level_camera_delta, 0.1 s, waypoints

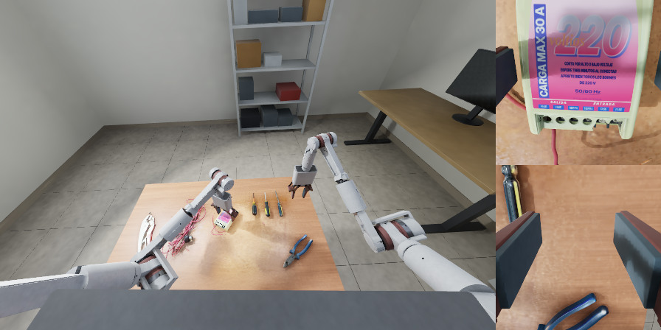R 222 687 480, 1 100 0, 100 -1 3, 45. L -134 775 424, 1 100 -1, 87 -1 -49, 78. Base. Camera 816, -2 70 71, 100 3 0

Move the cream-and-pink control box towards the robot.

R500500500500499500501 L498504503500501500500 B500500500
